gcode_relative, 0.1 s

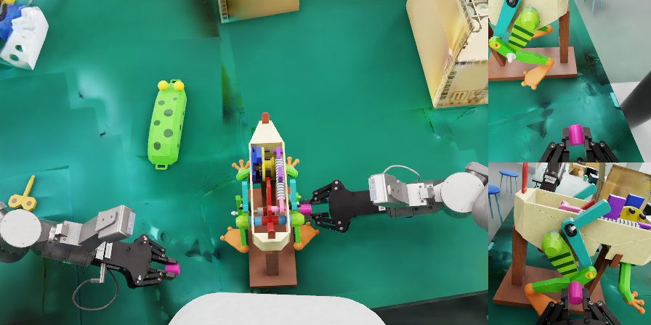R 412 -78 82, 6 97 -25, 97 0 23, 17. L 322 168 68, -9 -81 -58, -100 7 6, 17. Camera 7 -6 1010, 48 3 -88, -4 -100 -6

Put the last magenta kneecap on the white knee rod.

T1 G91 G1 X0.0 Y0.0 Z0.0 A0.0 B0.0 C0.0 S0.2
T2 G91 G1 X18.0 Y-13.1 Z5.1 A0.0 B-0.6 C0.7 S3.3
